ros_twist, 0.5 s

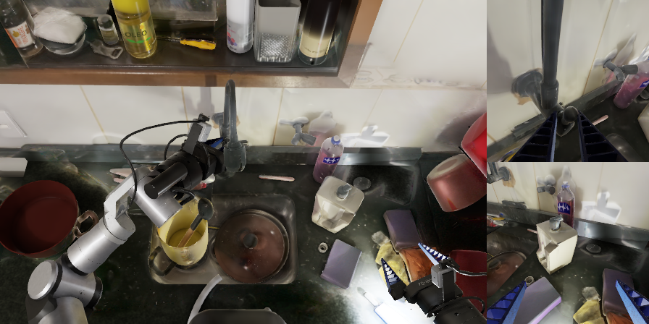R 338 -420 191, 89 36 -28, 38 -93 0, 103. L 610 6 251, 76 -53 -38, -53 -84 12, 25. Camera 36 -18 1160, 49 -2 -87, 0 -100 2

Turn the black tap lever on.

right_twist: {linear: {x: 0.000, y: 0.000, z: 0.000}, angular: {x: 0.00, y: 0.00, z: 0.00}}
right_gripper: {position: 0.103}
left_twist: {linear: {x: -0.004, y: 0.032, z: -0.020}, angular: {x: -0.41, y: 0.30, z: 0.19}}
left_gripper: {position: 0.022}
